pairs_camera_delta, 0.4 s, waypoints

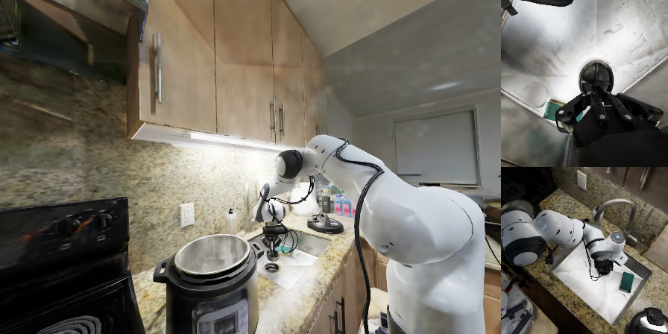R 137 524 916, 5 100 -2, -100 5 3, 3. Camera 582, -3 -100 2

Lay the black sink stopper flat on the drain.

position x=-13 y=+43 z=+11 rotation rx=-0.6 ry=-3.9 rz=+1.1 grip=-3
